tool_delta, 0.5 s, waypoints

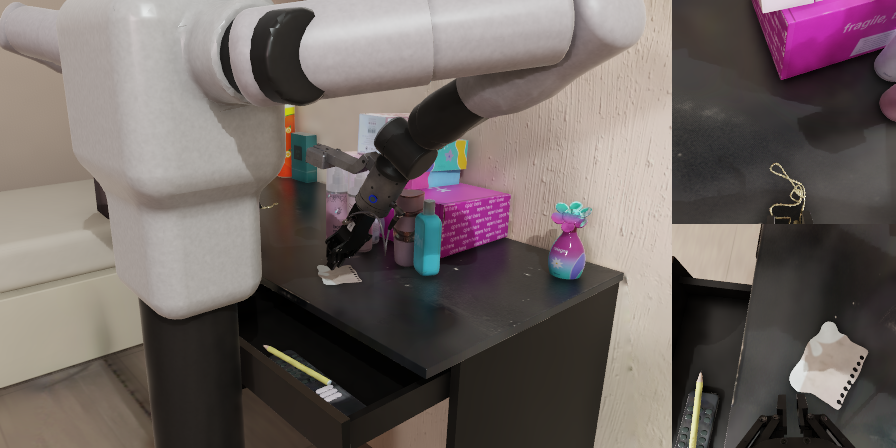R 0 359 930, -38 85 38, 71 0 70, 9. L -185 348 1273, 41 90 16, 37 -1 -93, 26. Camera 411, 0 30 95, 100 0 0

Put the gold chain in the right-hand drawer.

R509552508499516501499 L489589498479503539474
